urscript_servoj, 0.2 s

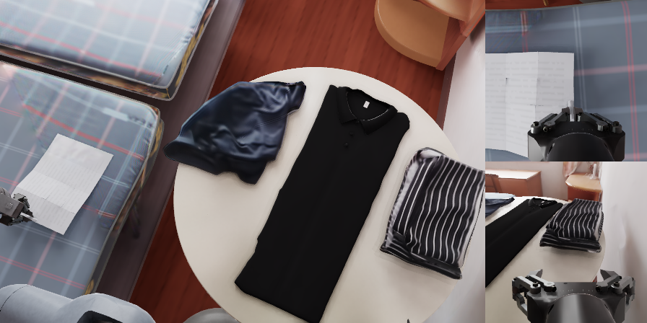R joints -117 71 69 136 25 -29 -31, 299 -329 110, 78 22 -58, 27 -96 0, 103. L joints 82 -18 -17 -43 19 -40 39, 136 766 -150, 3 -3 -100, -100 -3 -3, 8. Camera 93 42 1187, 33 15 -93, 42 -91 0
servoj([-2.0457, 1.2389, 1.2119, 2.3676, 0.4291, -0.5018, -0.5374]) # right
rq_move(0) # right
servoj([1.4313, -0.3055, -0.3004, -0.7487, 0.3267, -0.7057, 0.6805]) # left
rq_move(234) # left

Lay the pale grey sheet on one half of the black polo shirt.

servoj([1.9882, -0.0851, -0.5589, -0.9279, 0.0424, -0.6625, 0.5543]) # left
rq_move(255) # left
